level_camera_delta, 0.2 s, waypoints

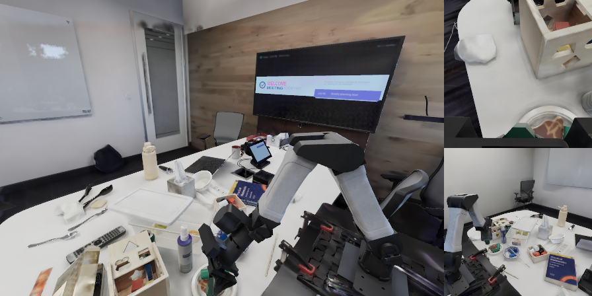R -6 551 356, -64 72 -28, -34 6 94, 36. Camera 648, 1 34 94, 100 -3 0

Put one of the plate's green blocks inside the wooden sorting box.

R465458486492528501464
